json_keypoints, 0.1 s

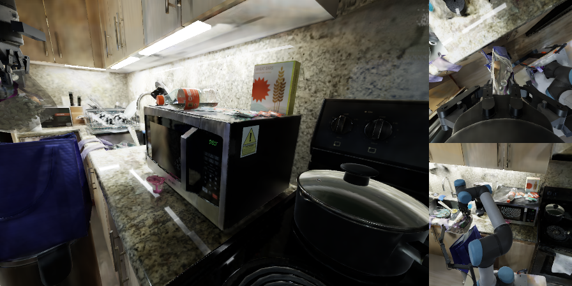R 331 368 359, -3 2 -100, -54 -84 0, 35. Camera 353 -462 337, 71 66 -26, 69 -73 4
{"arm": {"points": [334.0, 365.8, 478.8, 345.8, 391.7, 359.0, 315.9, 345.2, 358.7]}}

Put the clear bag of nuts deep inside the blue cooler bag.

{"arm": {"points": [334.8, 366.6, 457.8, 337.1, 377.6, 337.9, 326.3, 360.8, 337.8]}}
